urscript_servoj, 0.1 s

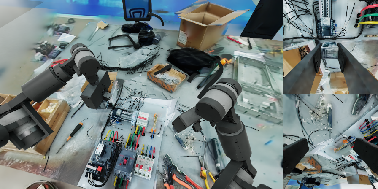R joints 127 -114 55 98 3 -131 14, 407 -181 166, 15 9 -98, -50 86 0, 86. L joints -138 -94 144 -75 -38 104 48, 527 189 151, 0 -4 -100, -96 27 -1, 26. Torso joints 501. Base. Head 0 52. Camera 151 2 718, 61 0 -79, 0 -100 0
servoj([2.2085, -1.9884, 0.9552, 1.7163, 0.0558, -2.2857, 0.2462]) # right
rq_move(0) # right
servoj([-2.4009, -1.6373, 2.5191, -1.3165, -0.6669, 1.8237, 0.8454]) # left
rq_move(177) # left
set_torso([0.501])
set_base([0.000, 0.000, 0.0000])
set_head([0.0003, 0.9051])

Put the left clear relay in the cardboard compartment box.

servoj([-2.3448, -1.4852, 2.4674, -1.4965, -0.6980, 1.8803, 0.8479]) # left
rq_move(214) # left
set_head([0.0000, 0.9029])
